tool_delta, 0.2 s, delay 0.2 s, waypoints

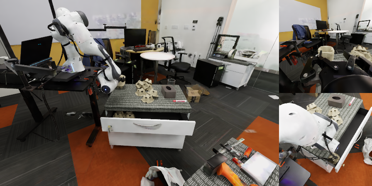R -200 429 1140, 14 8 99, 99 9 -14, 88. Camera 598, 0 47 88, 100 0 0

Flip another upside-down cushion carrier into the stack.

R501521512483487512500
